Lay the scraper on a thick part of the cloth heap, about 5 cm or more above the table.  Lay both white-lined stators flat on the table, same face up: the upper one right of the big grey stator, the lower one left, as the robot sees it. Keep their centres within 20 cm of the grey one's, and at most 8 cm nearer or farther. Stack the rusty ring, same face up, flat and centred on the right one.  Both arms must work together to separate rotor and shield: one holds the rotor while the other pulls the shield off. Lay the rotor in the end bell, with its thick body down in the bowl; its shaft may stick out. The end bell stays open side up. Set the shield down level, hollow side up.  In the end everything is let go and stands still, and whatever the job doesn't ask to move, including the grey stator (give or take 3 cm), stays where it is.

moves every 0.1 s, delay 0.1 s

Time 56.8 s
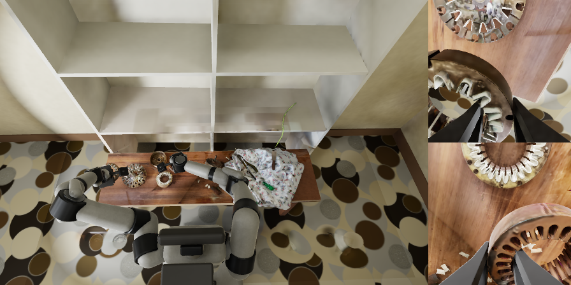C559 R456813392495600500463498593023e528740343 L370797370491598519527521406028e394684305

R483499490501492502490 L486506496497502498490
R482498489501492502490 L487507497498503498490
R482499488501492502490 L486509497497503498490
R481498488500491502490 L487508497497503498490
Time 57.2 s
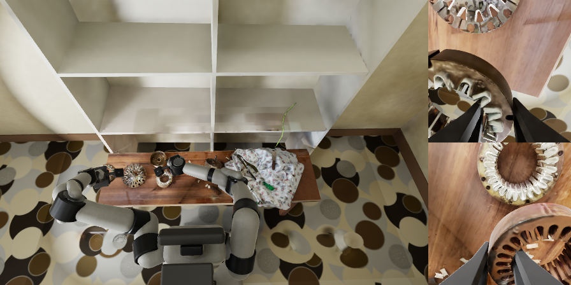C559 R452813388495600499455498589023e527740343 L365799369493598517524518404028e392687305

R482498489500492502490 L487507498497503499490
R482499490501492502490 L492509500498503499490
R483501490501492501490 L494512500499502498490
R482502488500492502490 L495514498498502498490
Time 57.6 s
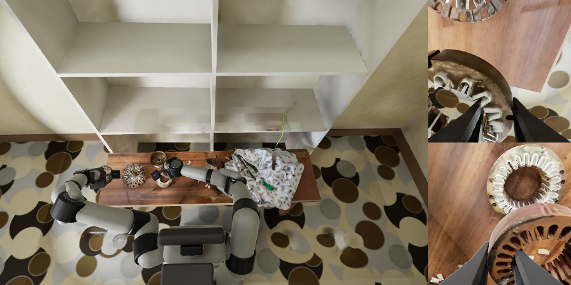C559 R447813384494600499446497584023e526740343 L361802369495599514520515403028e390691305

R482502489500492502490 L494515497497502498490
R485502490501493502490 L495512499498502499490
R489506493501495501490 L497512500499502499490
R490508496500497501490 L499514500
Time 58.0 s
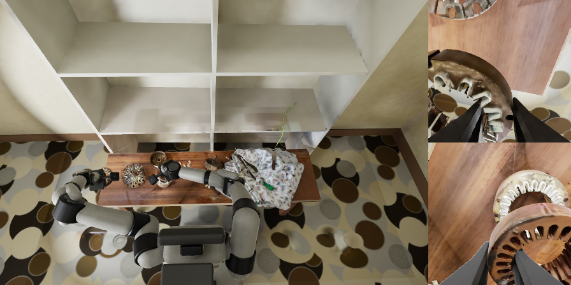C559 R444815380493600498439498579023e524741342 L359808368496599512518513402028e388696306

R490509498 L500516500
R491510498501498502490 L499516499498501499490e493517497
R491510498501497502490 L498516499e494518497
R491510497501498502490 L498515499499501499490
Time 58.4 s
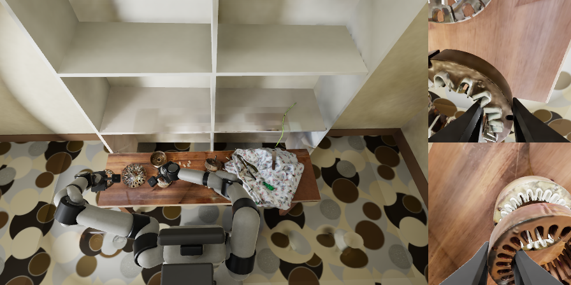C559 R443819379494600498438498578023e523743342 L359813369498599511516512402028e387702306

R491509498 L497516497
R491507498 L498516498
R492506498 L500515500
R493505498 L499516499499501499490
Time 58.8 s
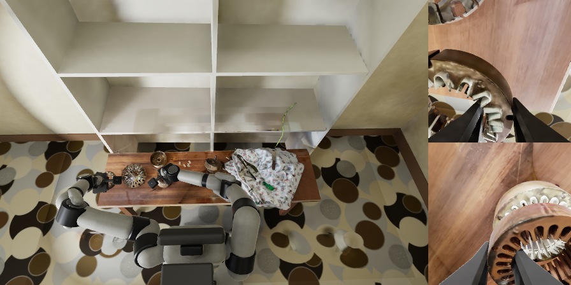C559 R442822379493600498438498578023e521744341 L359819368498599511515511402028e385707305

R493505498 L498516499
R493505499 L498516498
R492505499 L501517497
R492504499 L501514497
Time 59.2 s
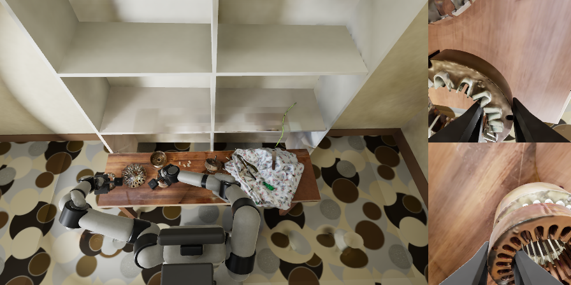C559 R442825379493600498438498578023e521745340 L358825368498599511514511402028e385713306

R492501499 L500513499
R493500498 L500513501
R493500498 L500509502
R493500498 L502505499
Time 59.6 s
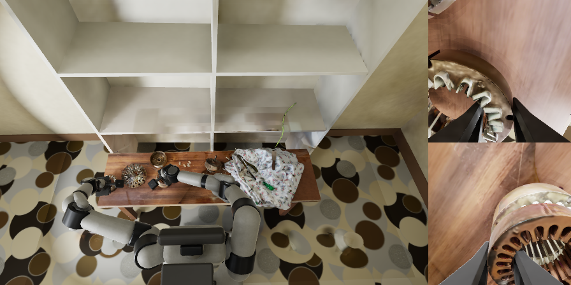C559 R442825379493600498438497578023e520745340 L358830368498599510514510402028e385718306

R493500498 L502501501
R494500498500498501517 L502499502500500499523
R495500498500498501517 L502500502500500499523
R497500498500499501516 L502500502500500499521
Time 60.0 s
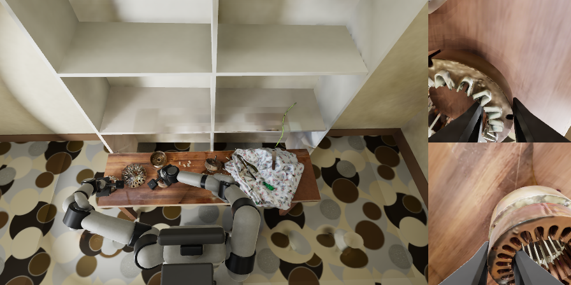C559 R440825379492600499436496577029e520746340 L358831368497599510514511402037e385718306

R503502500 L502504496498500498505
R506494501 L501489493
R506483501 L500472495
R506483502 L503469503
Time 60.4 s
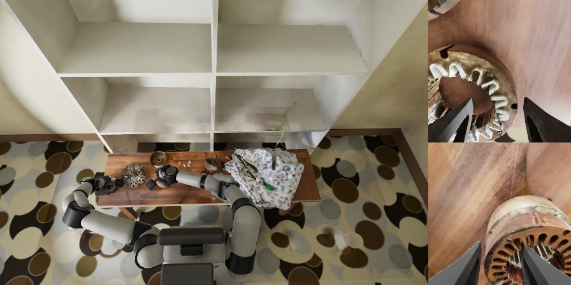C559 R438822378490600500436494576038e520745340 L358827368499600509514509401049e385716306

R508489502 L504476509502500500500
R510495501 L505486502e498490494
R509495501 L503491496499499499500e498493494
R508494501499502500500 L503491497
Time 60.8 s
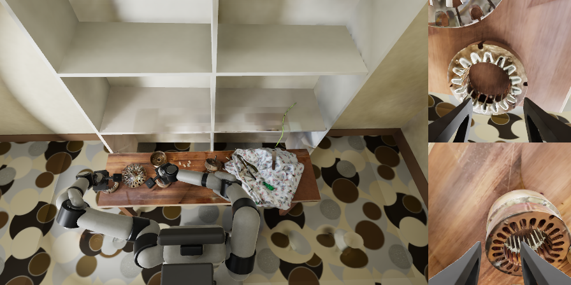C559 R439817379490599500435493576038e522743341 L359817372499599513514513402049e385708305

R508493501 L503488499499499498500
R508494501 L505486501
R508496502 L504491499
R508495501 L508495501499499497500
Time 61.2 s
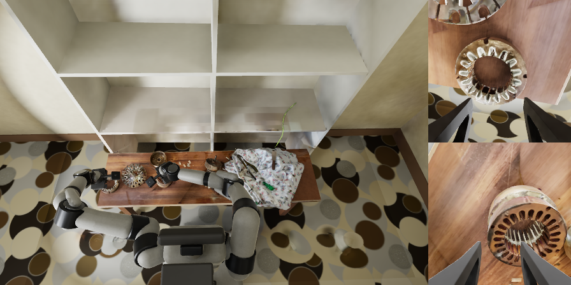C559 R439815379489599500436493577038e524742342 L359812372499599513515513402049e385705304

R510495501499501500500 L510495502499498496500
R511494501500501501500e513501499 L511493504500498496500
R512494502 L511491507501499497500
R512495502500502500500 L510492507501498496500
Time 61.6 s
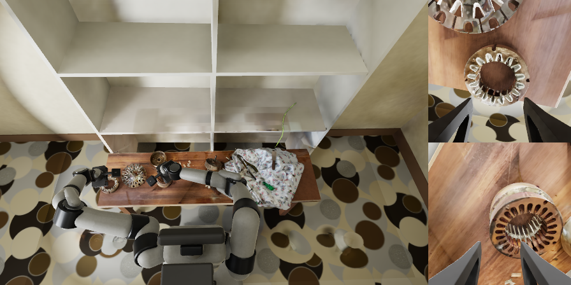C559 R441811379487599500436491576038e527742342 L361808375503599514518513403049e385703304

R512495502499502500500 L510493506500498496500
R512494502499502501500 L509492507500498496500
R510496502 L507494505
R511497501500502501500 L507495506501498498500
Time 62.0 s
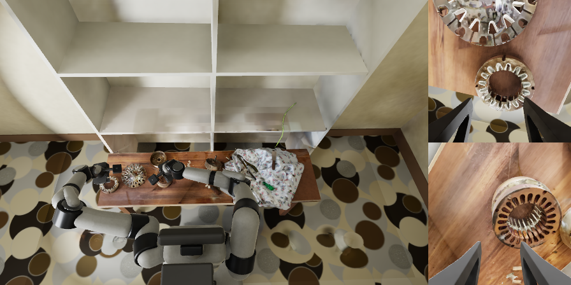C559 R443809379484599500437490577038e531742342 L364805378507598516520514403049e385702303

R512497501 L508495506501497497500
R514497502500502502500 L511494508501498496500
R515497503500502502500 L511494508500498496500
R514497503500502502500 L510495507500497496500
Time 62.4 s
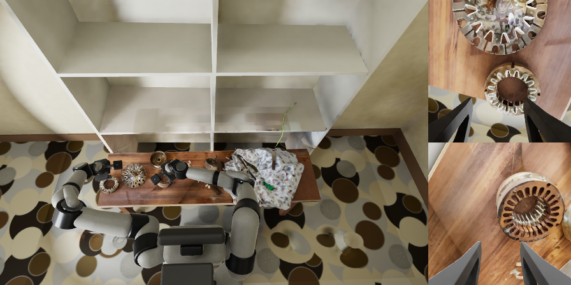C559 R446807379482598501438488578038e535741342 L367802382510598519523516404049e385702303

R513498502500502502500 L509496506500497496500
R512497502501502503500 L509496506500497496500
R510498502 L507498505500498497500
R511500501499501501500 L508499503500498497500
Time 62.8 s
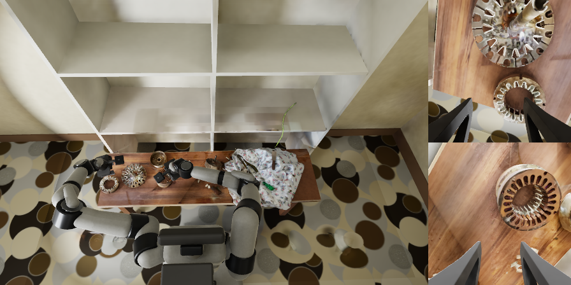C559 R450805380478598502440485579038e540741341 L371798387514597522527517405049e385702303

R511499501500501502500 L509500501500497497500
R513498501500501503500 L512499503500497496500
R513500500500502503500 L516498504500497495500
R513500501500502502500 L515496505501497496500
